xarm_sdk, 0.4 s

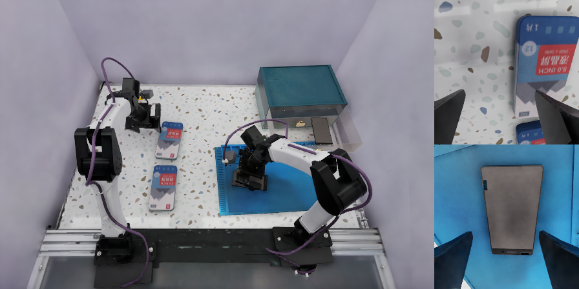R 231 -156 40, 2 30 -96, 97 -24 -6, 85. L 466 244 73, 33 -19 -92, -16 -98 15, 86. Camera -158 30 957, 51 -6 -86, -8 -100 2
right.set_servo_cartesian([230.8, -156.3, 40.3, -176.4, -16.8, 74.8])
right.set_gripper_position(838)
left.set_servo_cartesian([465.5, 244.4, 73.2, 170.9, -20.8, -5.9])
left.set_gripper_position(850)

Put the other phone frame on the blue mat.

right.set_servo_cartesian([234.8, -168.7, 160.1, -176.9, -22.0, 54.5])
right.set_gripper_position(844)
left.set_servo_cartesian([465.5, 244.4, 73.2, 170.9, -20.7, -5.9])
